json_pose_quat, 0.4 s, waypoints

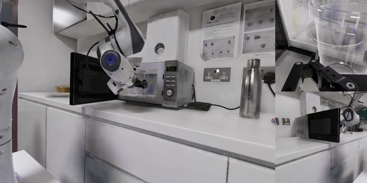R 580 10 110, 90 36 -25, 37 -93 -1, 82. Camera -36 -454 120, 80 59 -4, 59 -80 4
{"arm": {"position": [0.580, 0.010, 0.110], "rotation": [0.118, -0.778, -0.149, -0.599], "gripper": 0.082}}

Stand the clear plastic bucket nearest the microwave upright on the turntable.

{"arm": {"position": [0.590, 0.017, 0.109], "rotation": [0.114, -0.777, -0.154, -0.600], "gripper": 0.041}}
